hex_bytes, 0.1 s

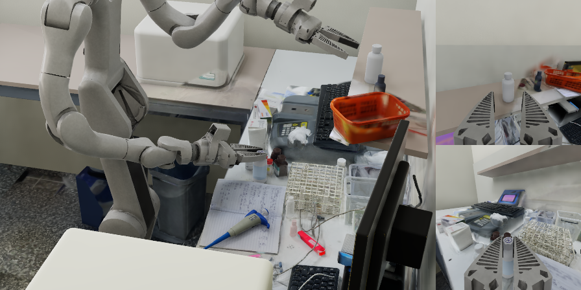R 138 1148 1798, 87 28 41, 43 0 -90, 26. L 380 769 1765, 82 28 -50, -53 0 -85, 74. Base. Camera 1256, 0 53 85, 100 0 0

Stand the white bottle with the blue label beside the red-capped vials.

800800800800800800D337FD80386D80F7FD808610800800800
